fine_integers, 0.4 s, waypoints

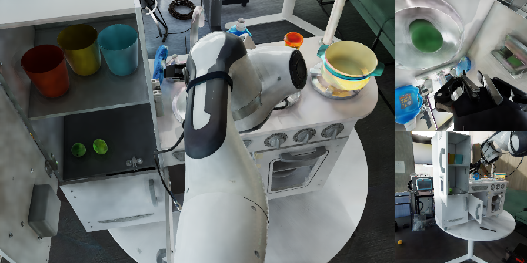R 765 -233 540, 75 38 -54, -4 85 53, 40. Camera 151 -1 1200, 54 -25 -81, -44 -90 -1
76542,-23271,53957,2391,22069,6609,3979

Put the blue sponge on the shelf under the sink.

78712,-22311,53452,2412,22283,7115,3970
